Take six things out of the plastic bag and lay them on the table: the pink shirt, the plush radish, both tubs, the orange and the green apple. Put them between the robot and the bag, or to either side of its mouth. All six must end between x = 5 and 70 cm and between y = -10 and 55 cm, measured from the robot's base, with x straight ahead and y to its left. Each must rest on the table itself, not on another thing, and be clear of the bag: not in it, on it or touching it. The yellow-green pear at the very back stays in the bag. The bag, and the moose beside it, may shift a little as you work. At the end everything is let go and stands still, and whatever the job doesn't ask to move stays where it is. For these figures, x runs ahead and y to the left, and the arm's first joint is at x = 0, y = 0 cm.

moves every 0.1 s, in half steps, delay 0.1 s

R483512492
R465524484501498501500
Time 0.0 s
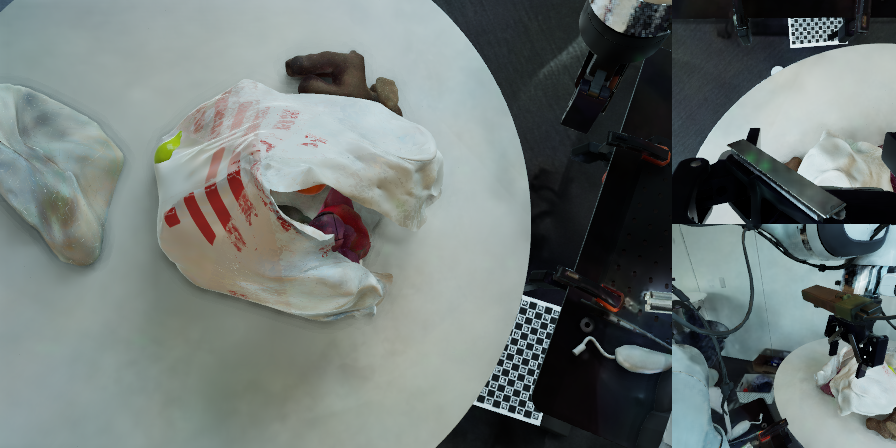C579 R568667322510599492458497409088e667570279

R444538472502496504500
R427548464503498506500
R434544466
R431546463502500504500
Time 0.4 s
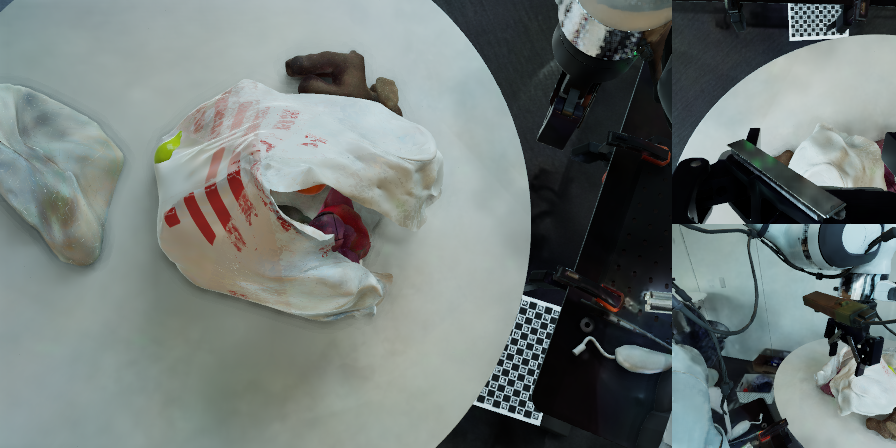C579 R562671319509599494461498408088e662569281

R427544464
R431536469500500506500
R425538466
R420540466500500506500
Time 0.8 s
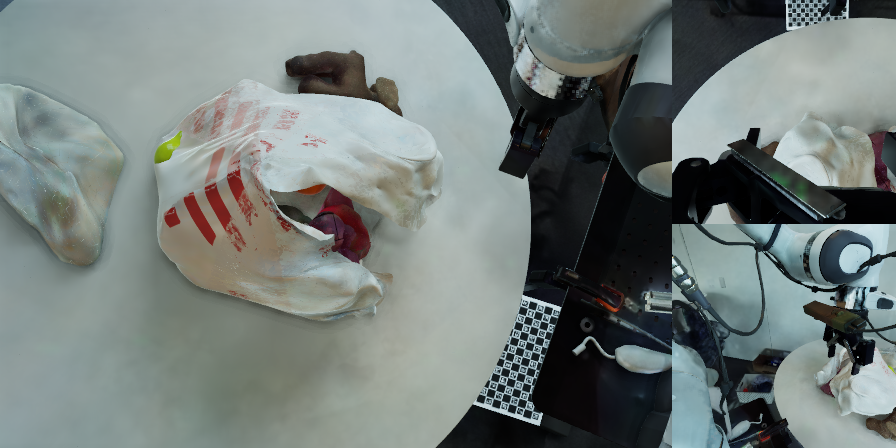C579 R554678314507600495463498407088e655567283

R428532469
R425536466500500503500
R421540465499500504500
R431532471
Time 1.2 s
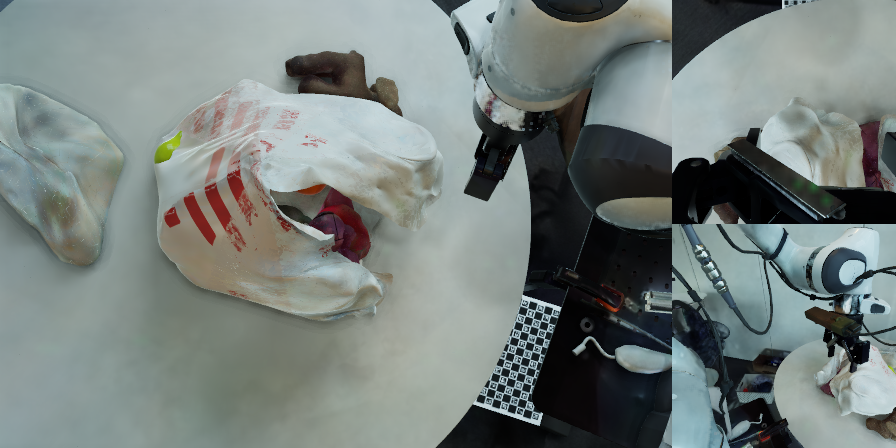C579 R545684310505600497465499406088e646567286

R425536469500500503500
R421540467502500504500
R433530473
R430536473502500504500
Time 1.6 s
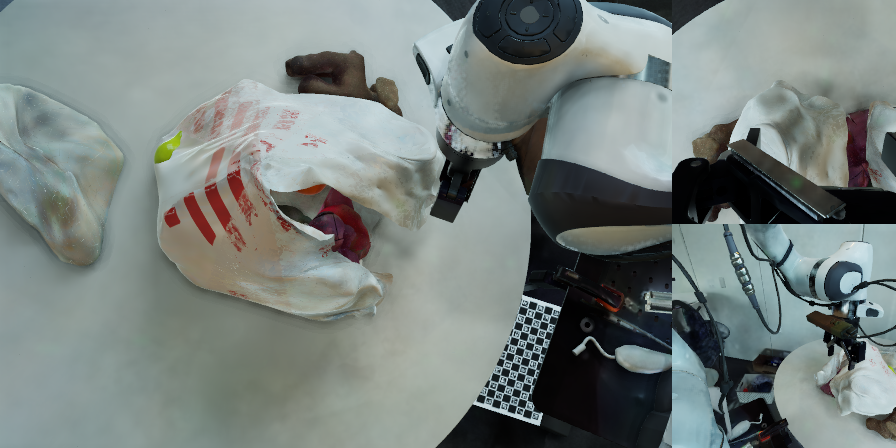C579 R536690305503600496466498406088e637567288

R424540473504500504500
R436530481
R430536478504498504500
R423540477504498504500
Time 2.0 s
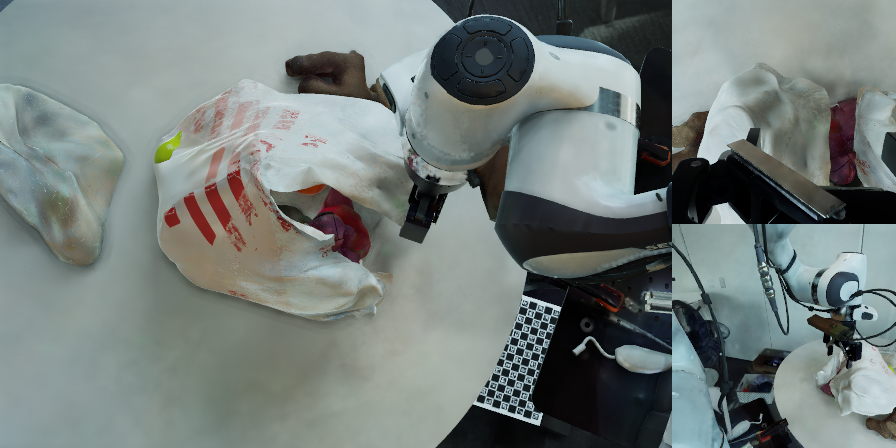C579 R527696300501600497467497406088e627569291

R437532485
R431538483504498504500
R426544483504498504500
R416552482506498505500
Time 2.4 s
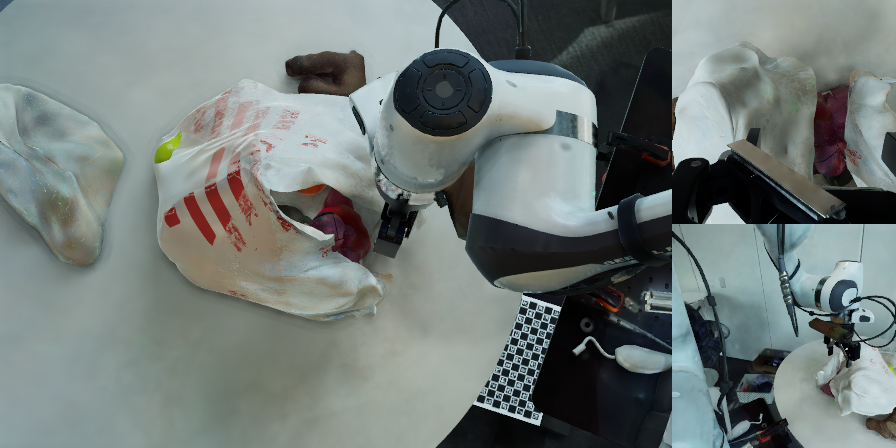C579 R520701298499600498469498405088e620571292

R414556480504498504500
R430544487
R436540492503500503500
R440534496504500504500
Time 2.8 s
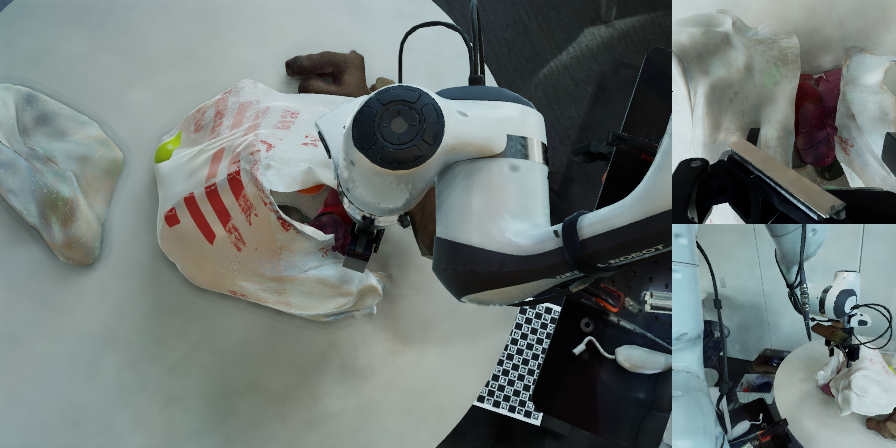C579 R510709294498600499471498404088e609576295

R445530498504500504500
R450528498
R462520500
R465516503504500504500
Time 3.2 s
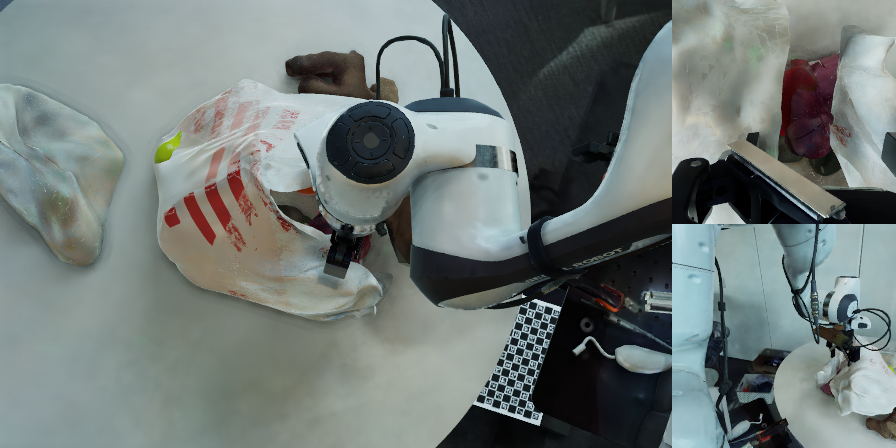C579 R505713293497600499471498404088e604579296

R468512505
R470512505
R470514505
R470514505
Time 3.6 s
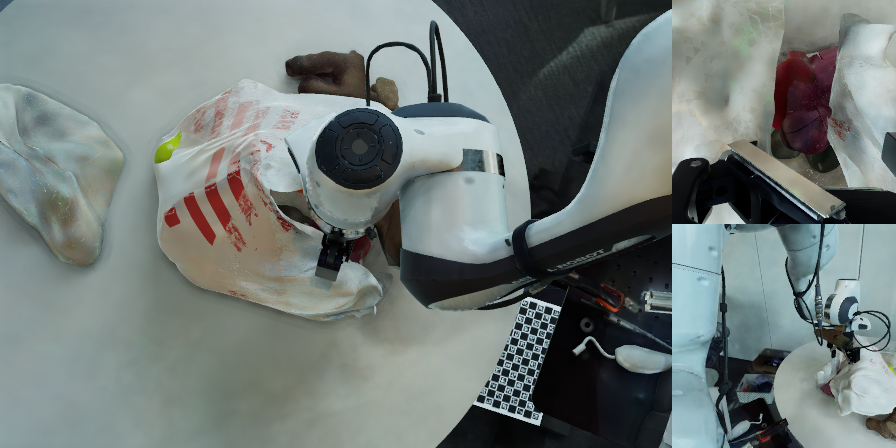C579 R503714293496600499472498404088e601581296

R470514505
R475510507
R478506506
R482504508
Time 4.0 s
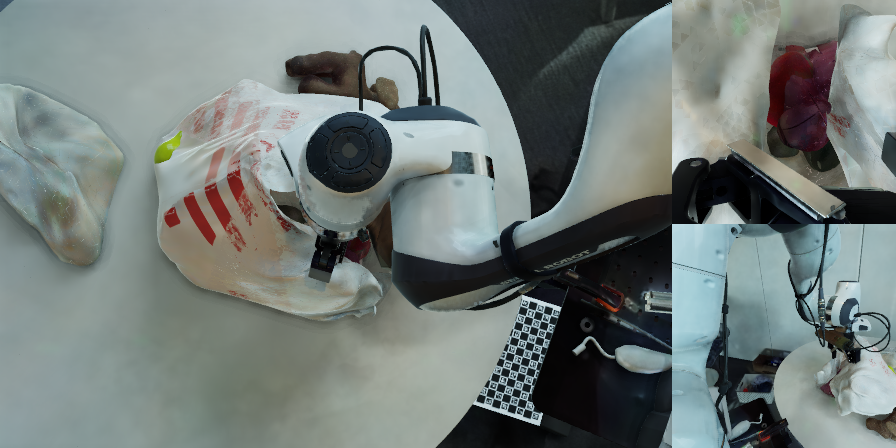C579 R501716293496600499472498404088e599582297

R485502508
R486500506
R486500506
R489500503
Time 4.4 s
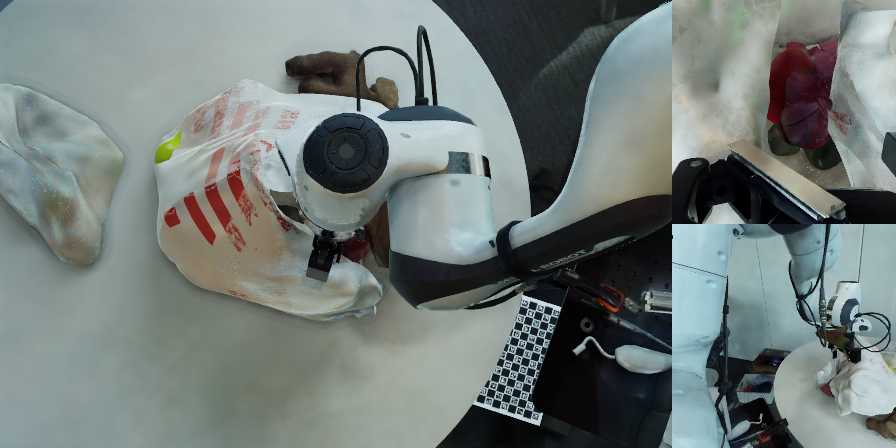C579 R500716293496600500472499404088e599582297

R492502503
R496502502
hold
hold
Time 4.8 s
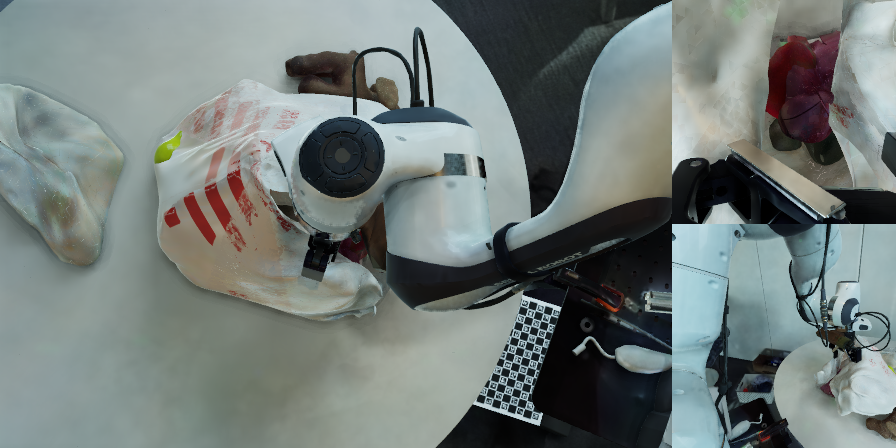C579 R499717294495600501471500404088e598583297

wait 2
R497504503500498494500
R493508507498498487500
R492514509495498482500
R490520510494498478500
R492534509492498482500
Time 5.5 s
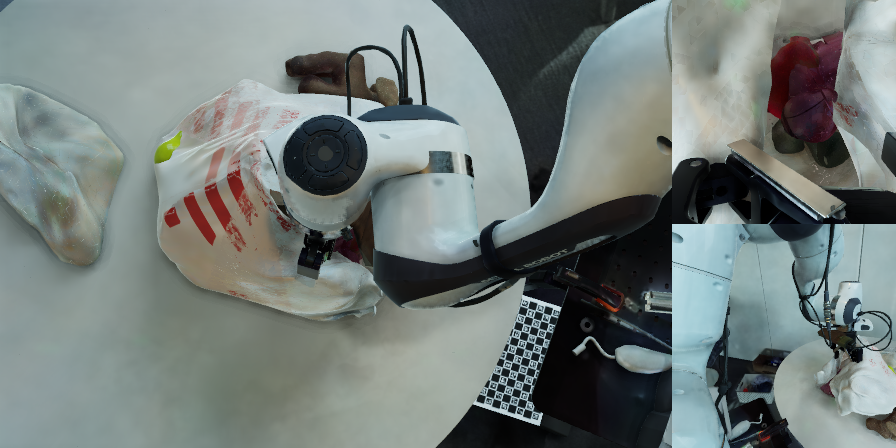C579 R498718295500600501471501404088e596585297

R492546506492496485500
R499558501493496490500
R501564499494496492500
R504564496494496495500
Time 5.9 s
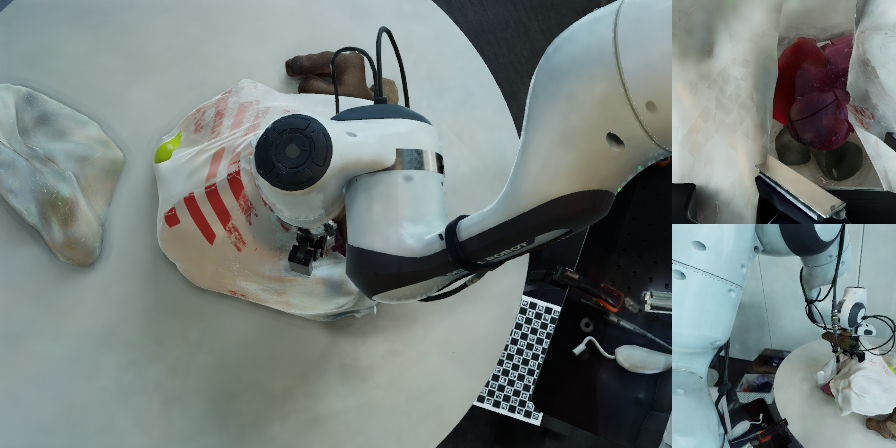C579 R497726296506600500470502405088e590590299

R501560496496496499500
R499540499
R499520499
R497504500
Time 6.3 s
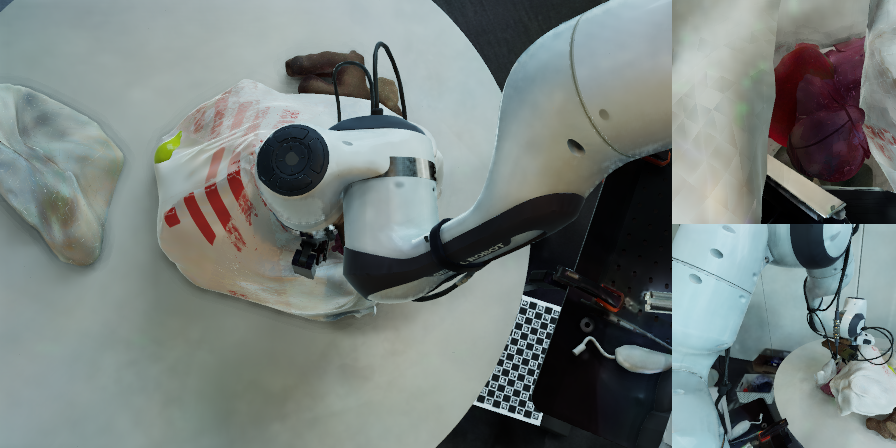C579 R498734295507600499470501405088e586594300

R497496500
R497496500499496499460
R500496500499496499460
R503498500499496499460
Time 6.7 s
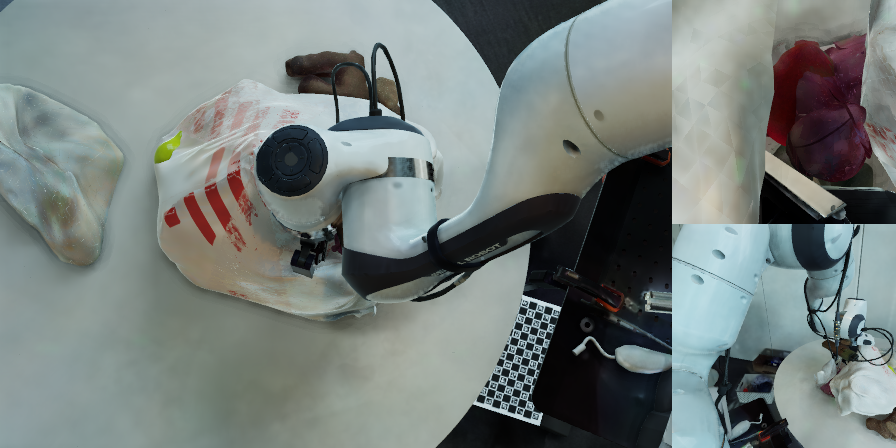C579 R497733295507600499470501404080e586595300

R503498500499498499460
R504500498499498499460
R504500498499500499460
R504500498499500499460
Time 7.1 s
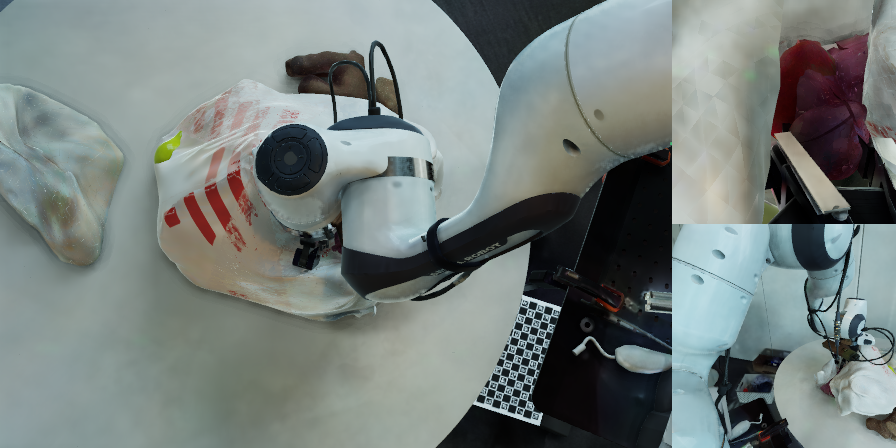C579 R497733296506600499472500404040e586595300

R504500498499500499466
R504500498499500499475
R503498497499502499476
R501498499499502499476
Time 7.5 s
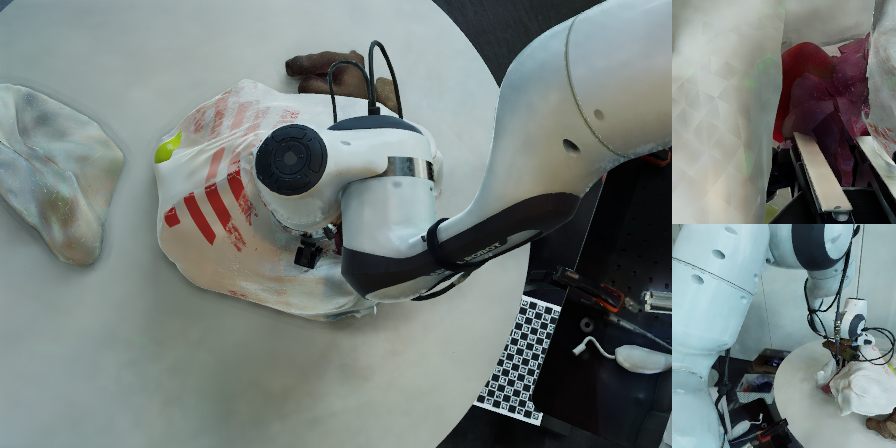C579 R497733296507600499473501404024e586595300

hold
hold
hold
hold
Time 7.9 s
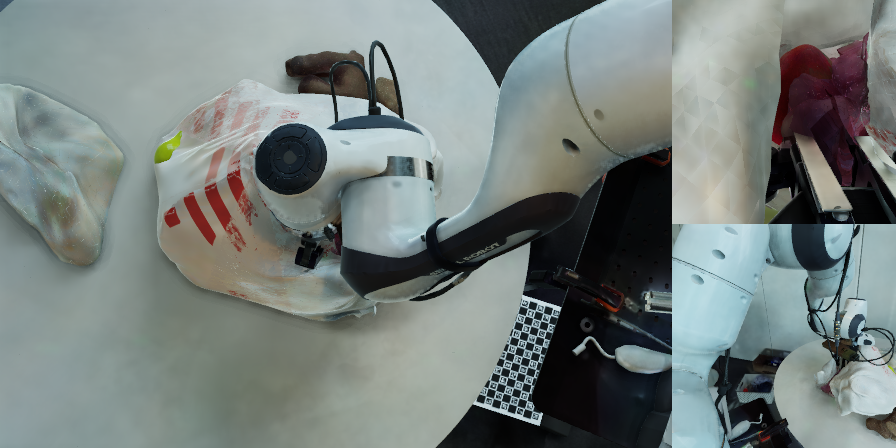C579 R498733295507600498472500404024e586595300

R500476500
R500454500
R500438500
R503428500
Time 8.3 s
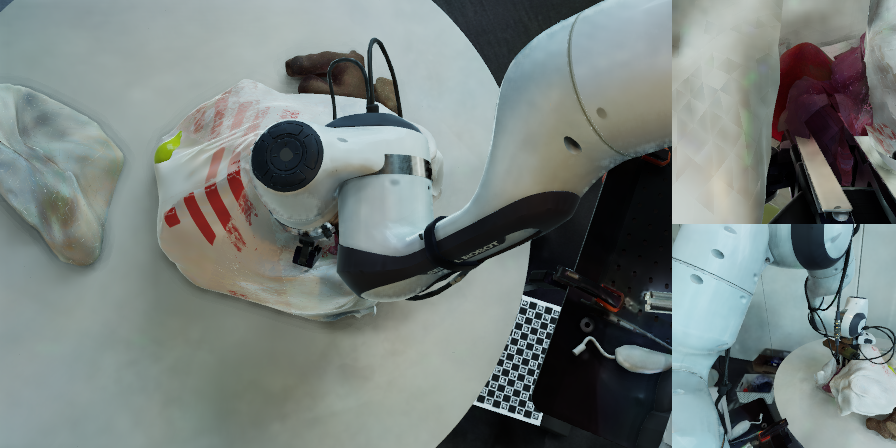C579 R497731296508600498471500404024e586594300

R506444497
R508462497
R510482495
R511492494
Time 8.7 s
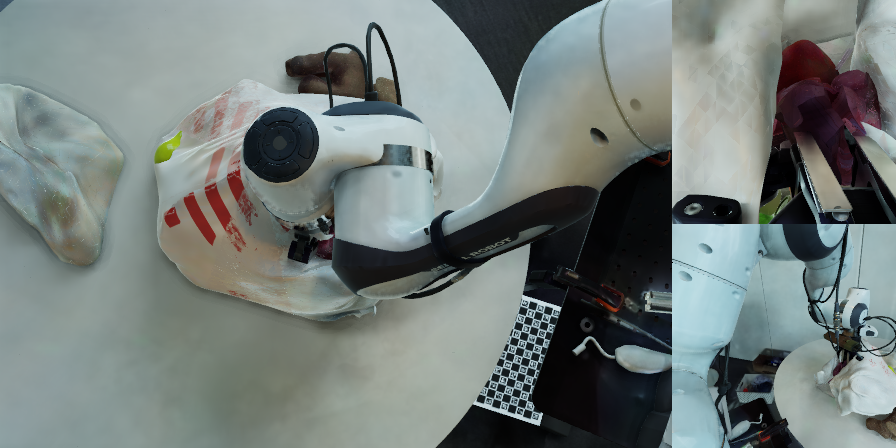C579 R496724296507600498471500404024e589591299

R511494494
R511494494
R511494497
R510494498
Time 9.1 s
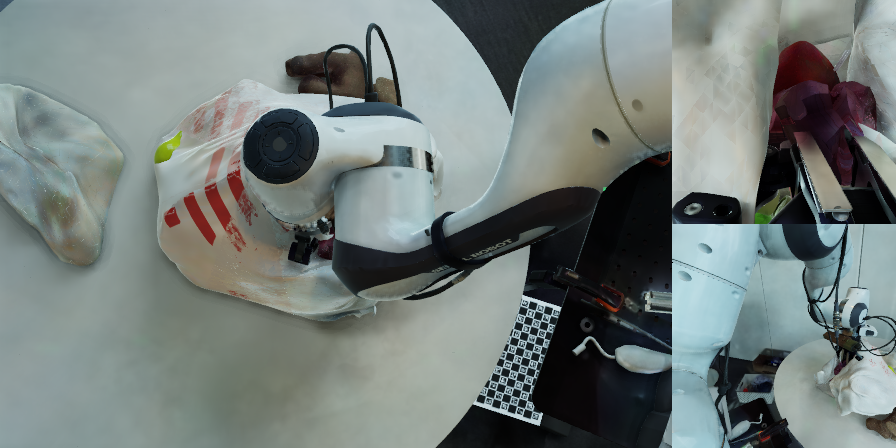C579 R496724295508600498472500404024e589591299

R507494501
R504496501
hold
hold
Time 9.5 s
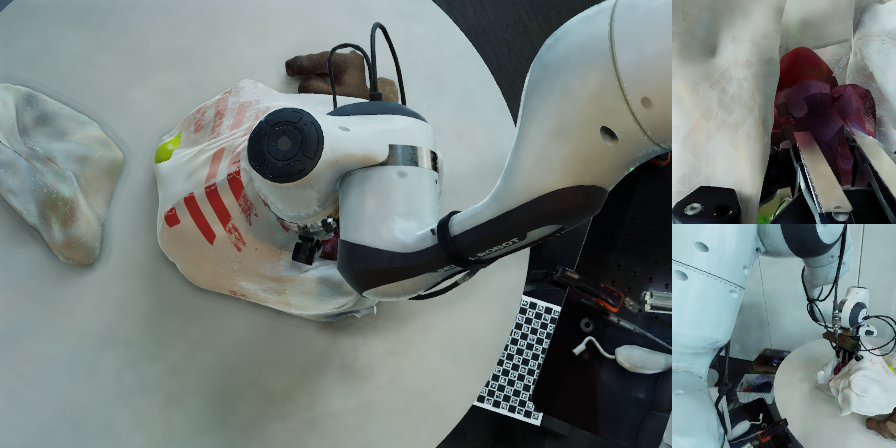C579 R498723295508600498472500404024e590590299

hold
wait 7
R500488497500500508490
R504472493502498515490
R511458488504498520490
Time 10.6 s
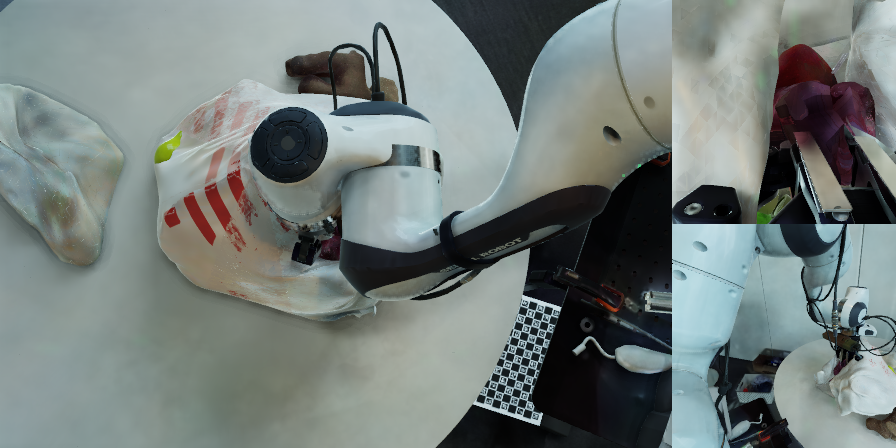C579 R497723295505600498472499404024e591589299

R519446488504498523490
R524438486504498523490
R528436488504500525490
R529436486504500525490
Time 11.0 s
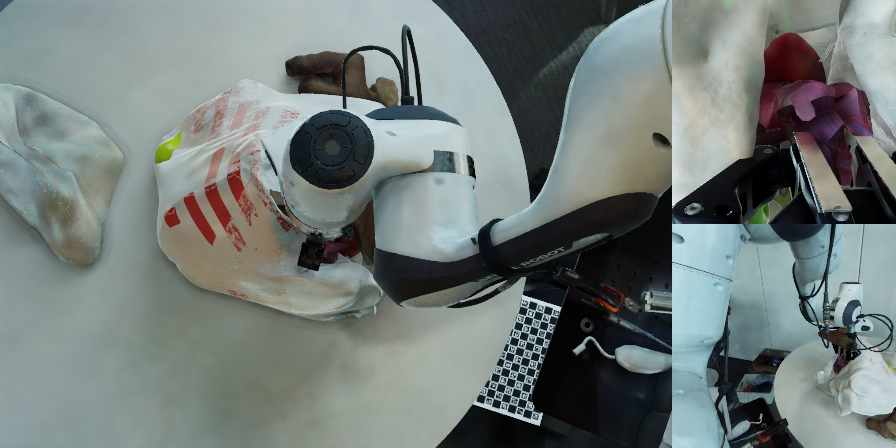C579 R497715293491600499474496403024e598583297

R529438486504500525490
R529442483502502524490
R528446482502502524490
R525450479502502524490
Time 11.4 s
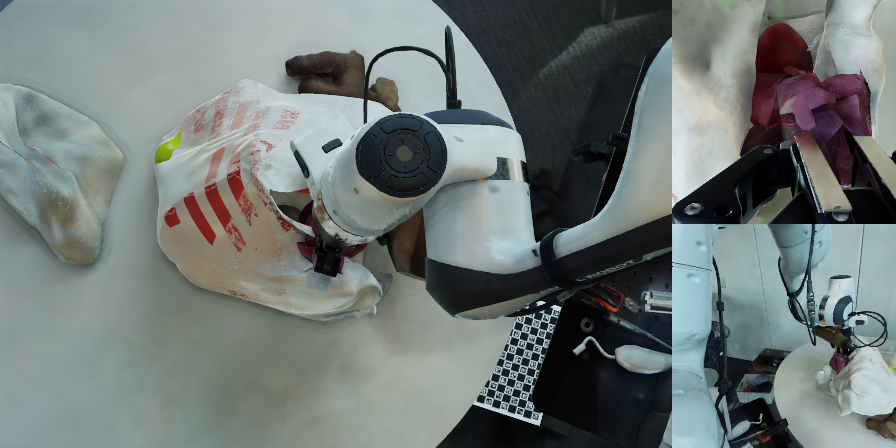C579 R498708291480598499476494403024e606578295

R522454477502502524490
R520460472504502523490
R519462468505502521490
R519464450502502515490
